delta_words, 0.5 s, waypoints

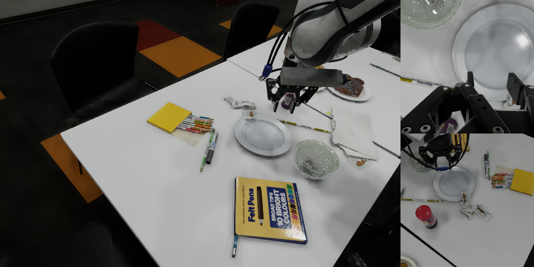R 284 471 597, 5 100 0, -99 5 10, 46. Camera 591, 6 70 71, 100 -8 0

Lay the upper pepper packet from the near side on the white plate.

R left 72 down 52 away 96 tipnear 1 cw 2 tipright 4 open 1
